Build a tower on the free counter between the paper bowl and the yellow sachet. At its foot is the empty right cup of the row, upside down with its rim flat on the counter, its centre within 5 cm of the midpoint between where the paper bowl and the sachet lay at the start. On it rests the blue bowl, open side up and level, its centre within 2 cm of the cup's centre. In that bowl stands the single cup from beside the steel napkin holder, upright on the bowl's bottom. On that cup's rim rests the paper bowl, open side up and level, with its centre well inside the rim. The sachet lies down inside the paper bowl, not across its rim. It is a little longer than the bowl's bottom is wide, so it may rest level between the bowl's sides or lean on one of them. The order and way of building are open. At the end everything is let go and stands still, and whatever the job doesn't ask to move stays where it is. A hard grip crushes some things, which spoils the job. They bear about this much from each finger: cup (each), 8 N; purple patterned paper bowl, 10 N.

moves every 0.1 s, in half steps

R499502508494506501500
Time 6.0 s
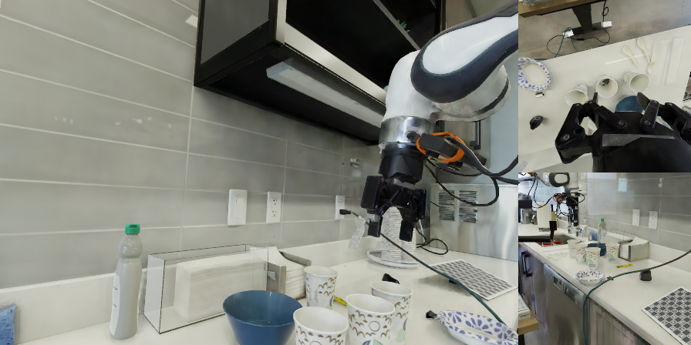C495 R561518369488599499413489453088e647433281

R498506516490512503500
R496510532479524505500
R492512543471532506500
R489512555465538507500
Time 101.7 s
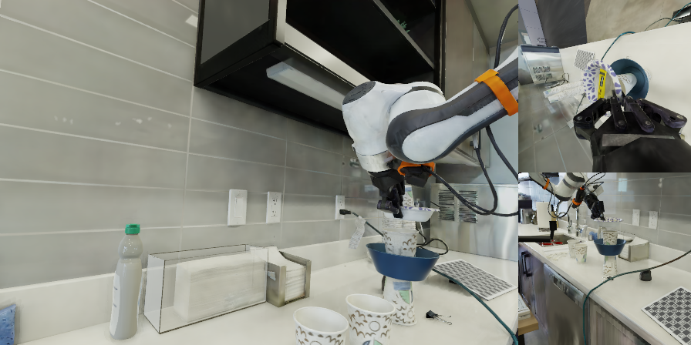C495 R592507420552569550449572454013e632433296

R480506513502508498500
R490510511502508498500
R499512508503508496500
R501512506503508496500
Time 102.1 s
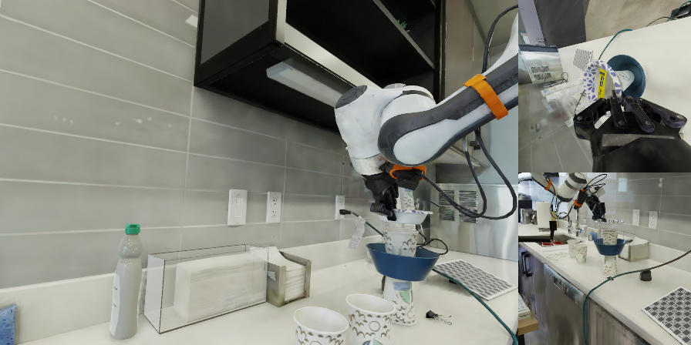C495 R589509421552569549448572454013e630433299

R501512506503508496500
R501510506503508496500
R503504508504508497500
R503498508504508499500
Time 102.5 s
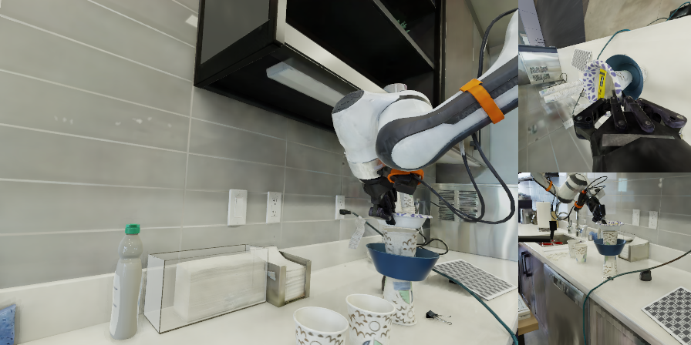C495 R588511421553570548448572454013e629433300

R505494507504506497500
R505492507504506497500
R507494507504506497500
R507494507504506497500
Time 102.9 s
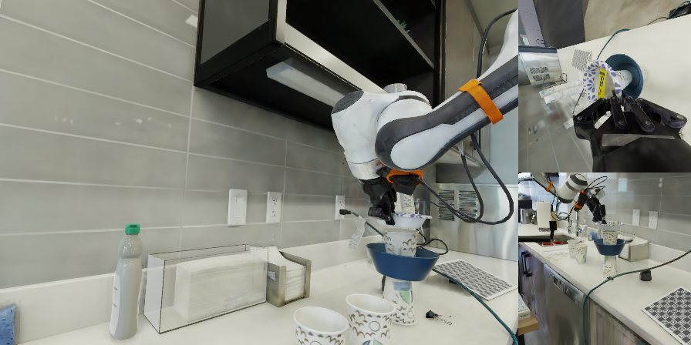C495 R588511421553570548447572454013e629433301

R507494507504506497500
R505494507503504496500
R503496504
R501496504
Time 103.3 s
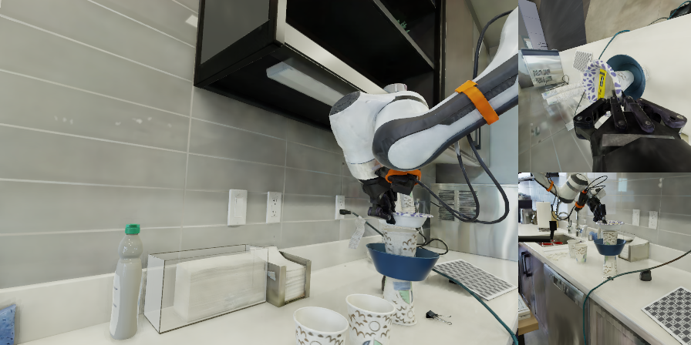C495 R589511421555569548447573456013e628434301

hold
hold
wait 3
R500506498500500498500
R498512498501500494500
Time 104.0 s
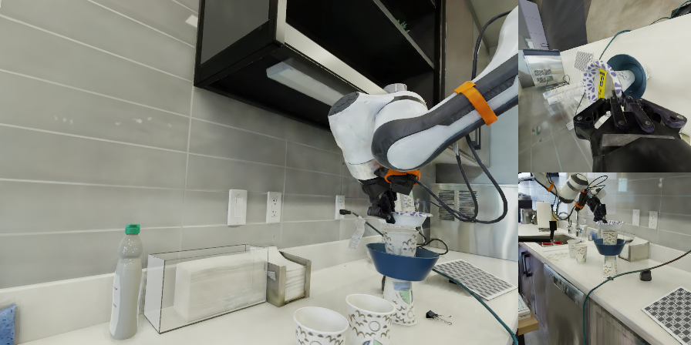C495 R589511422556568548448574457013e628434302

R498518500501500492500
R498518500501500494500
R498520500
R500520500
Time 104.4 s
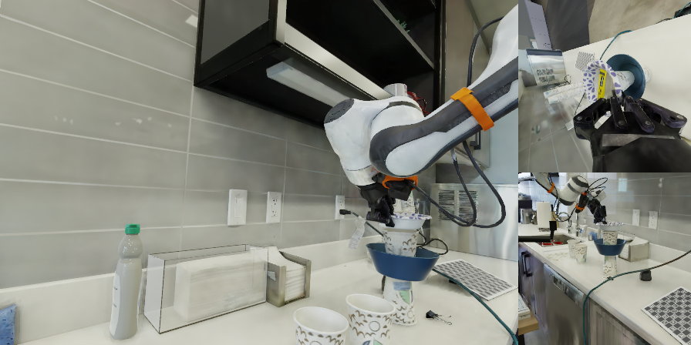C495 R588513422558566548450575457013e627434303

R500514498
R500510498
R500506498
R500504498500498500528
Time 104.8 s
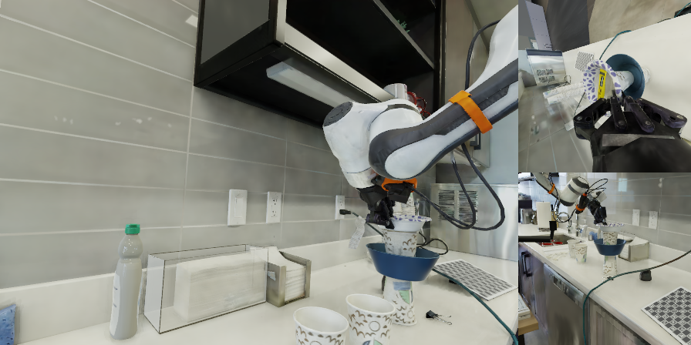C495 R588514422558566548450575457014e626434304

R502504498500498500528
R502504498500498500527
R502504498500500500517
R502504498500500500509
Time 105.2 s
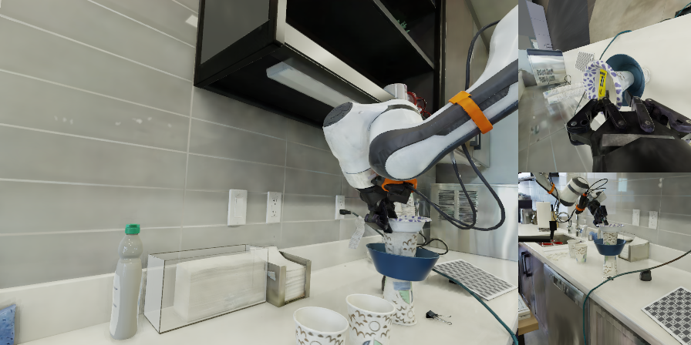C495 R588514422558566548451575457042e626434304

hold
hold
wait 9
R487486488
R477472479
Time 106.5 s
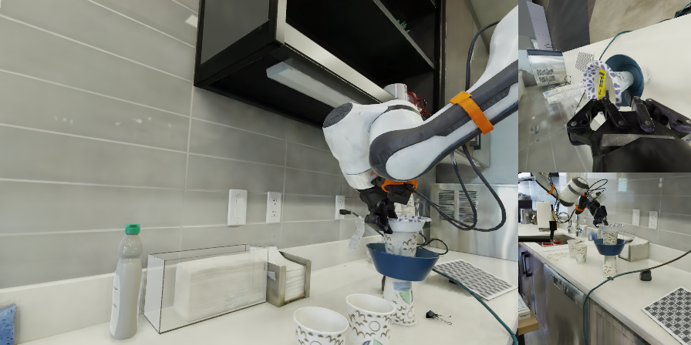C495 R588514421558565549451576457042e626434304

R464458465
R459448456
R459454444498504500540
R462468440496504501540
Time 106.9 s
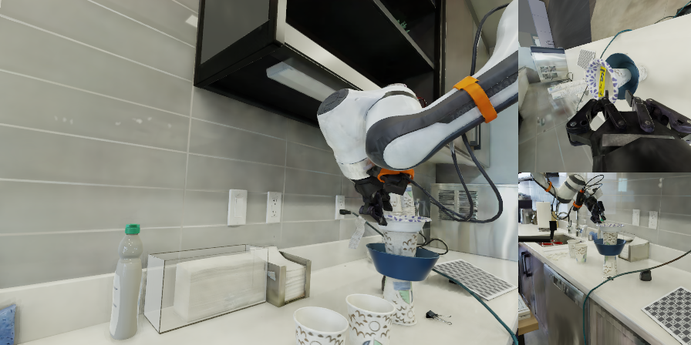C495 R582508417557564552452577458048e627434301

R468482441494506501540
R475490448494506501536
R483494457494506501527
R487496462494506501518
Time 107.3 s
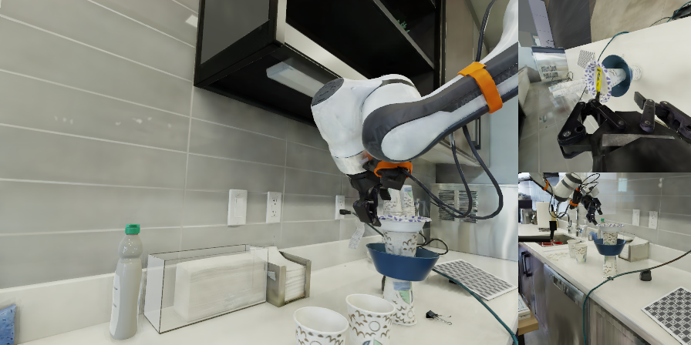C495 R578507411557564552452577458083e627434299

R491496464494506501510
R491496464494506501500
R491496464494506501500
R491498464494506501500
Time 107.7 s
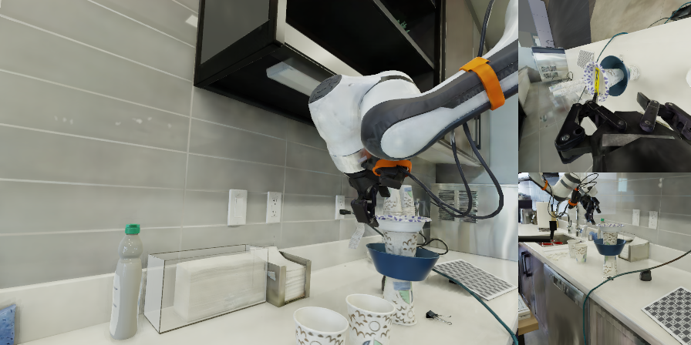C495 R576506409557564552452577458088e627433298

R491498464492506501500
R496498469492506501500
R499498474494506501500
R501498480494506501500
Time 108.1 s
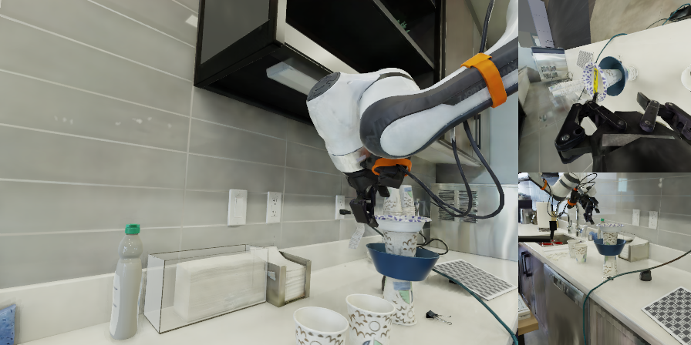C495 R575506407556564552452577458088e627433298

R501498480494506501500
R503498480494506499500
R503498480494506499500
R500498484494506501500
R497496492
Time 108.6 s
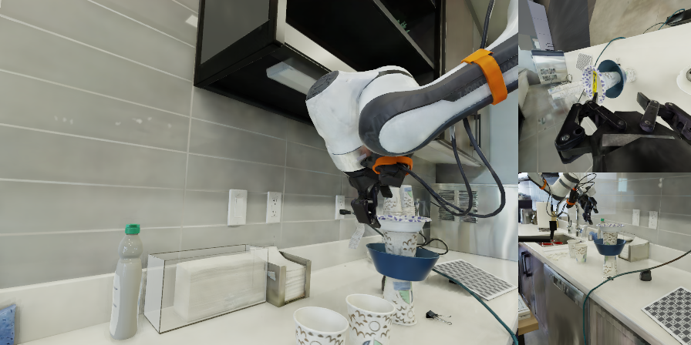C495 R575506405558565549451576457088e627433298

R498496498
R499498504
R499500504
R499502504
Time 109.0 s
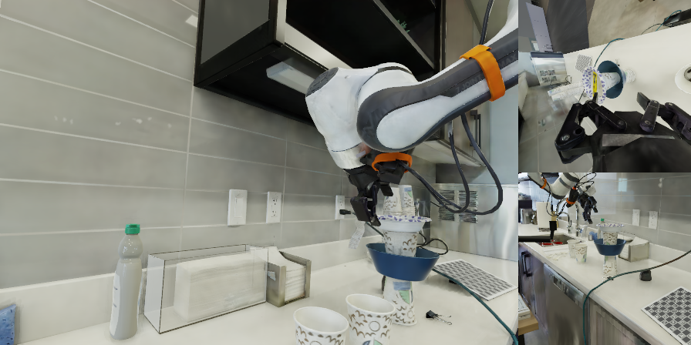C495 R575506404558566548450575458088e627433298

R499504504
R497504504
R497504504
R498502502
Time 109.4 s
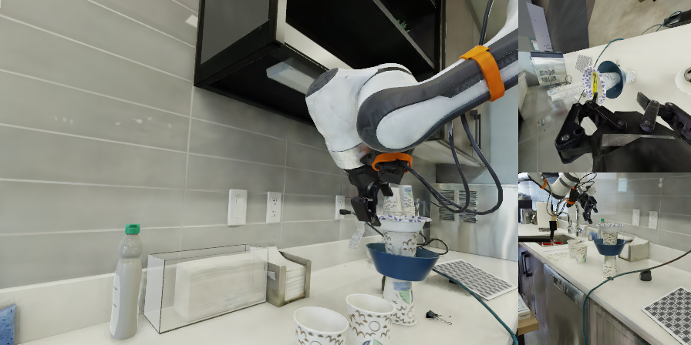C495 R575506405558566548450575457088e627433298

R498502502
hold
hold
hold
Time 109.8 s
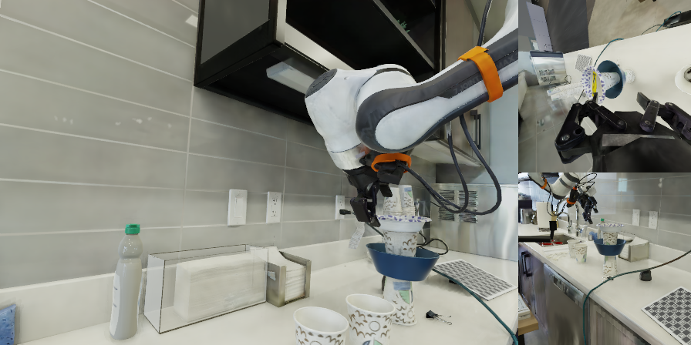C495 R575506405558566548450575457088e626434298

hold
hold
hold
hold
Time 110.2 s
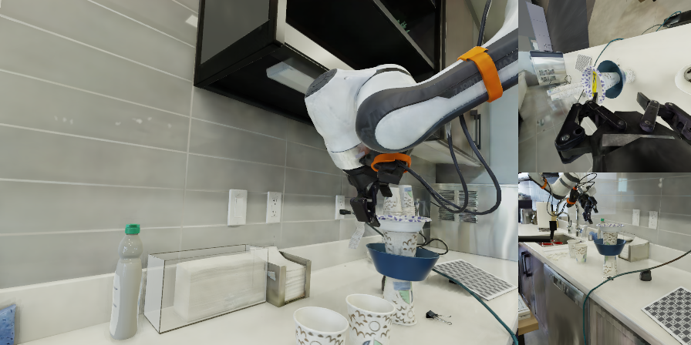C495 R575506405558566548450575457088e626434298

hold
hold
hold
hold
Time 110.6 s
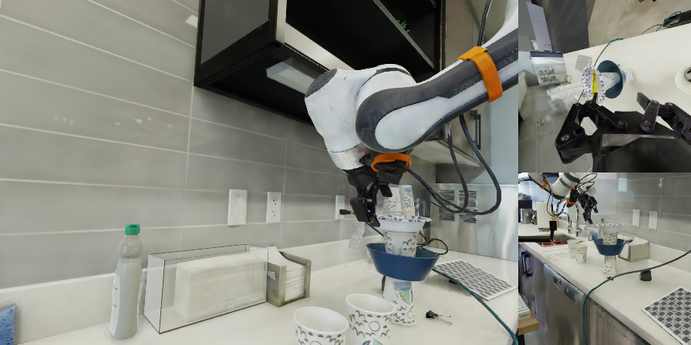C495 R575506405558566548450575457088e626434298

done
